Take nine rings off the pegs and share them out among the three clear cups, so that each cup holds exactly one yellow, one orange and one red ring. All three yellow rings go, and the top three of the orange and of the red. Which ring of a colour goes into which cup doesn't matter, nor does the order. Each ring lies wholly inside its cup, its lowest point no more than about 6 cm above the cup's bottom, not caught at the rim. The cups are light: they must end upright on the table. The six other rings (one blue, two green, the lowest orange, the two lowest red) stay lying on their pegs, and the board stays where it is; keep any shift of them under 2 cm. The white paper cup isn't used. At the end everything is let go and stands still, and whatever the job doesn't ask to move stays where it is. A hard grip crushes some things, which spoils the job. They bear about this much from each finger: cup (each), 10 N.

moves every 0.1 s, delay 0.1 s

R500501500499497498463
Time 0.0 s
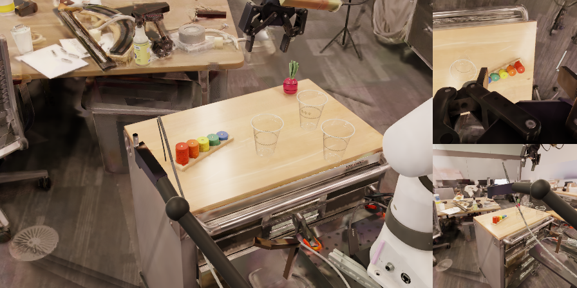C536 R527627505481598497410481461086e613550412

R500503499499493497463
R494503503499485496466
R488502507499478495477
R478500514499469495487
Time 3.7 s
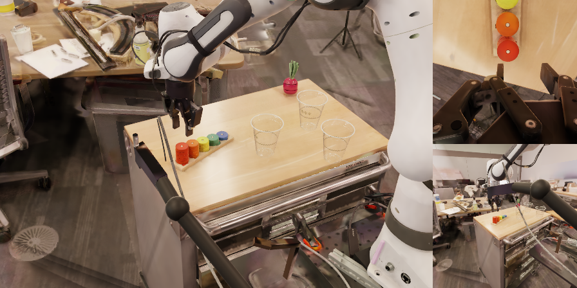C536 R478699533500600500571500430050e561571475

hold
hold
R497504506501500500509
R494507512501499501509
R492514515501499501507
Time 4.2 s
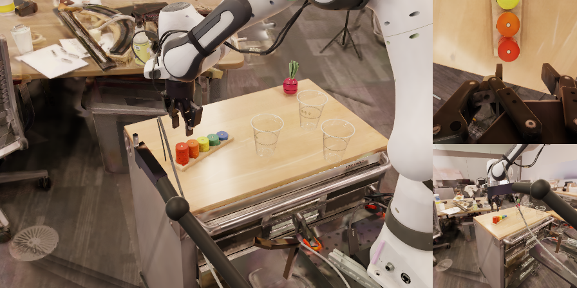C536 R478699534500600501572501430055e561572475

R492521516
R494525512
R496527508
R497525505
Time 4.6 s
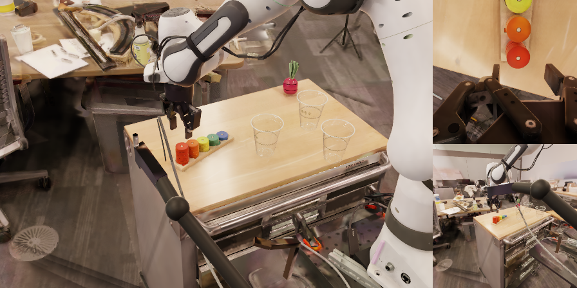C536 R476704537499600501572502431059e559575478

R498521504
R499517504
R499514504
R500511504
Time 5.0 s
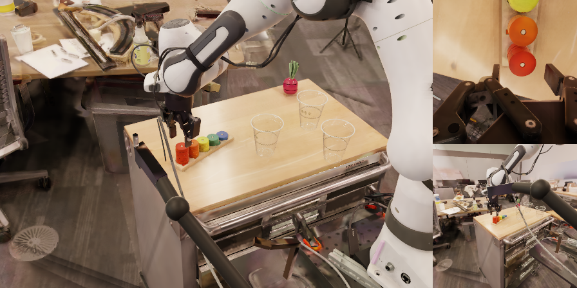C536 R476710537498600500572502431059e557579480

R500509504
R501507503
R501505503
R503504502500501499500
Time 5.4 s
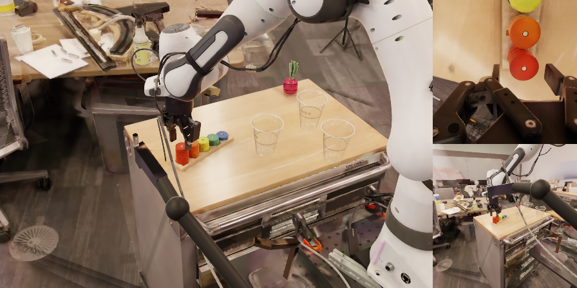C536 R476714537498600500572502431059e556581481

R505503501500501498500
R505502501
R504501501
R504501501
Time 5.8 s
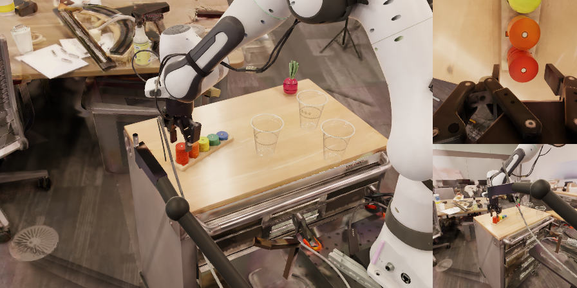C536 R476714537498600500572501431059e556581481

R504500501
R504500501
R504500501
R503500501
R502500499
R501500498
R500500497
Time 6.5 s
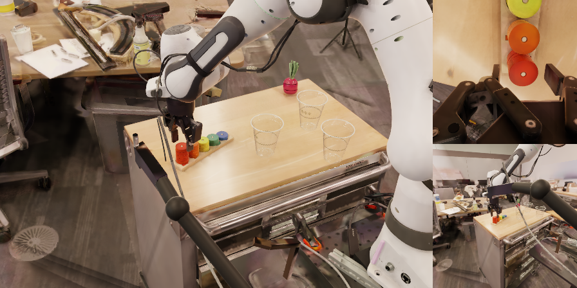C536 R477715537499600500572501431059e556581481

R500499498
hold
hold
hold
